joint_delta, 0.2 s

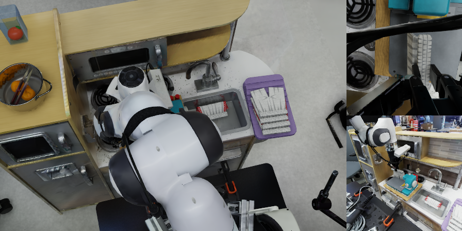R joints 28 34 -13 -121 14 161 -94, 587 133 184, 14 -1 -99, -98 -14 -13, 17. Camera -21 131 1462, 41 -8 -91, -19 -98 0

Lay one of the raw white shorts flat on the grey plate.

R467528523513514466474483
